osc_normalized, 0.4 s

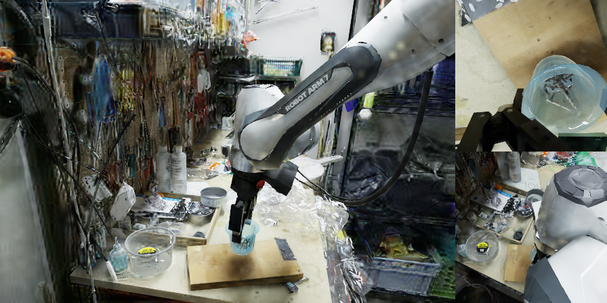R 566 0 90, 6 3 -100, -32 95 1, 81. Camera 209 528 506, 57 -75 -32, -79 -61 2

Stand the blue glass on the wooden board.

[-0.040, 0.007, -0.093, 0.000, 0.013, 0.005, 0.09]
